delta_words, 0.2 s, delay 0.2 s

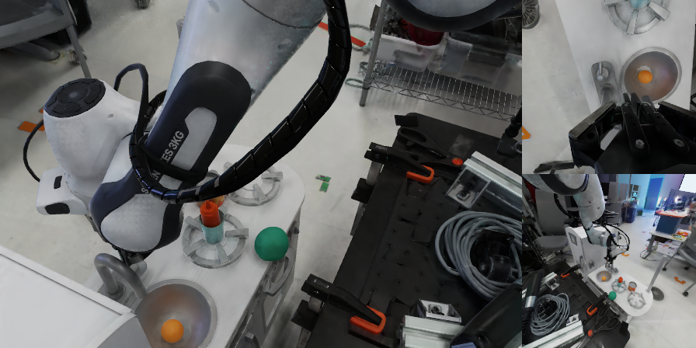R -220 678 406, -4 100 0, 80 3 -60, 8. Camera 820, 0 76 65, 100 0 0

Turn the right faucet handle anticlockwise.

R right 8 up 4 away 42 tipaway 1 cw 3 tipleft 9 open 18
